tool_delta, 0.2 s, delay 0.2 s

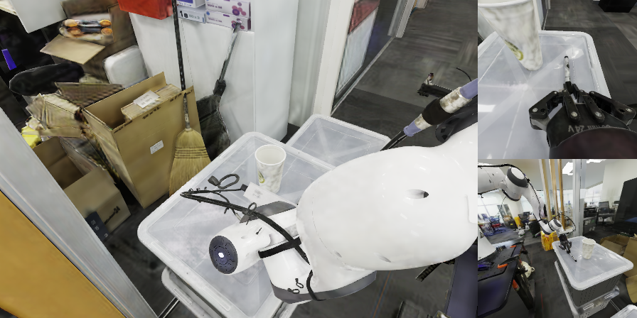R 96 713 456, 43 66 62, 82 0 -58, 20. Camera 738, -3 70 71, 100 5 0

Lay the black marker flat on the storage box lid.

R500497500501501500481
